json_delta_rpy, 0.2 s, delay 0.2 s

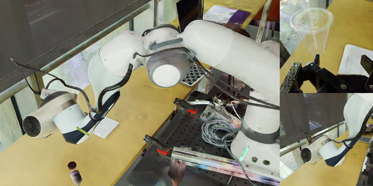R 681 178 78, 31 -78 -55, -93 -36 0, 88. Camera -76 817 936, 44 -65 -62, -83 -56 0

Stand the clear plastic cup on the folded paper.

{"arm": {"position": {"x": 8.5, "y": 0.1, "z": -4.1}, "rotation": {"roll": -3.7, "pitch": -2.1, "yaw": 3.0}}}
